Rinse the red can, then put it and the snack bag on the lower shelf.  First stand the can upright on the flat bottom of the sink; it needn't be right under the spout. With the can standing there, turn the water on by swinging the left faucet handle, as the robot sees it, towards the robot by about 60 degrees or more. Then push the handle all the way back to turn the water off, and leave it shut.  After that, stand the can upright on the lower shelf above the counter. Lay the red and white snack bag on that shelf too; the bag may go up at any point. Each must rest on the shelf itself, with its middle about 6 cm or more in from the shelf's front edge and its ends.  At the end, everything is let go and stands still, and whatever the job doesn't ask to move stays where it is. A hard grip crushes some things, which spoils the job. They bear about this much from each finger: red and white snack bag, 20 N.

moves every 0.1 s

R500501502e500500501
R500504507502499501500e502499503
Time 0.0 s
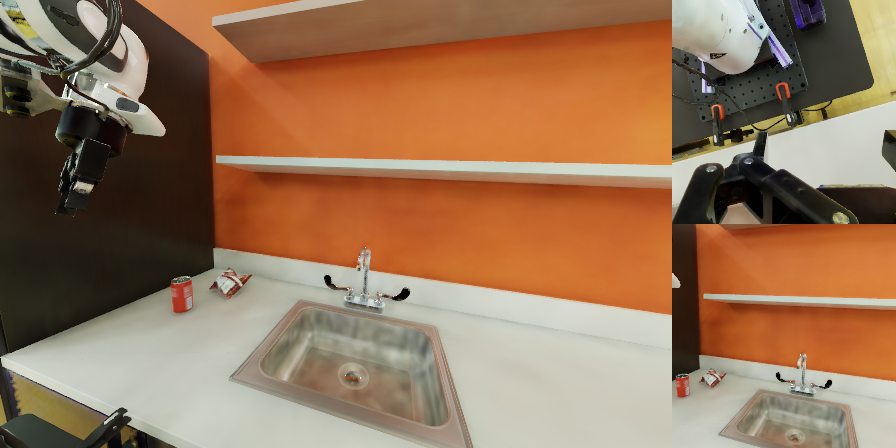C510 R399518333501593464416521550088e412436241

R500508515504497502500e504497507
R500513525506495503500e507495512
R500519534508492504500e510493517
R501524541509490504500e512492523
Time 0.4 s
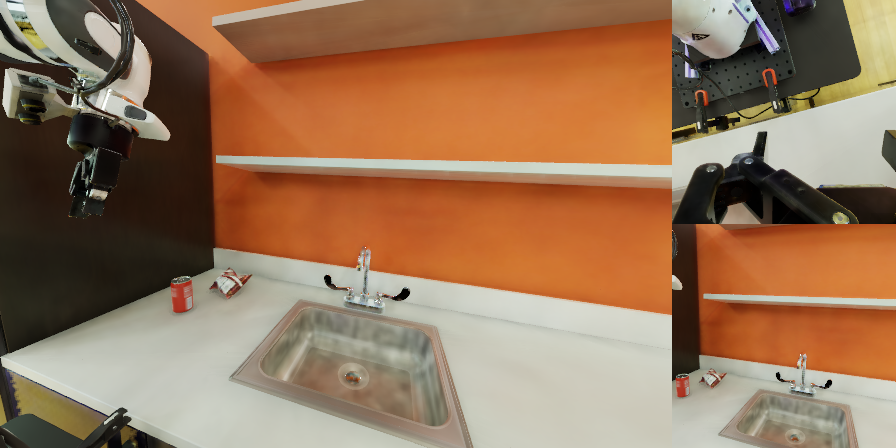C510 R398520339500595468414516549088e413436243

R502529548511488504500e514491528
R502533553512487504500e515490532
R500536558514485504500e515491536
R499539560515484504500e514492539
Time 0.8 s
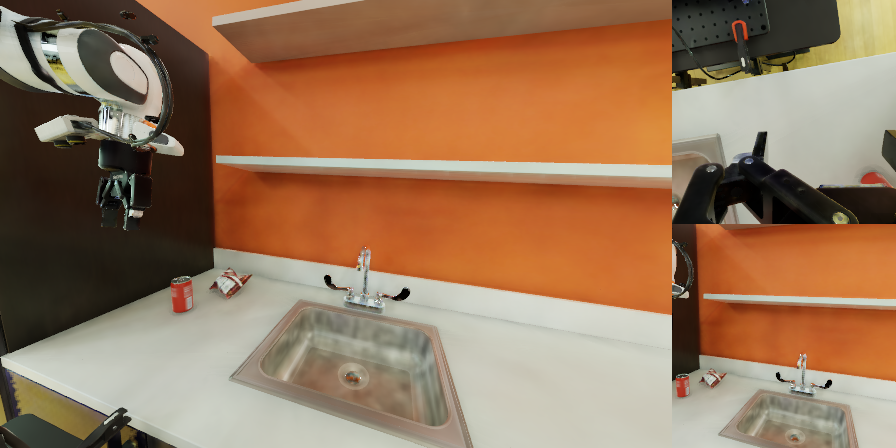C510 R397529356497598483408504539088e417433253

R497541562516483504500e513493542
R495542562517482503500e511495544
R494542561517482502500e509496546
R492542559518481501500e507498547
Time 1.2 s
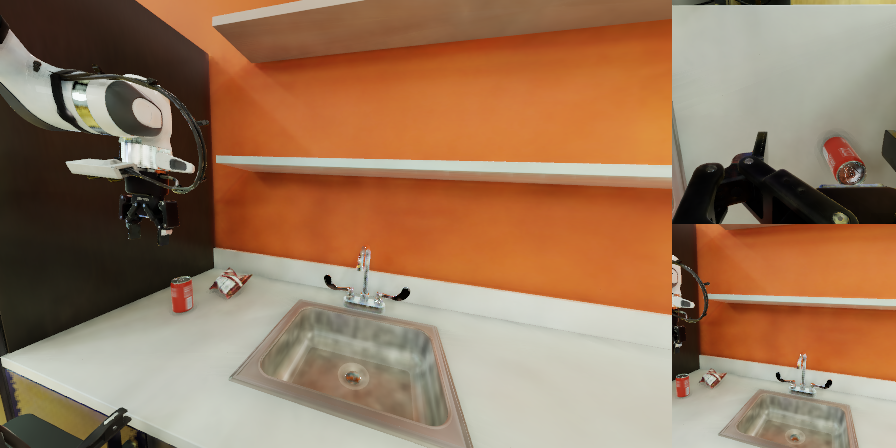C510 R395540373495600498404496526088e420431264

R491542556518481500500e505500547
R490541552518481499500e502503547
R489540547518481499500e499505546
R488537543518481498500e497506544
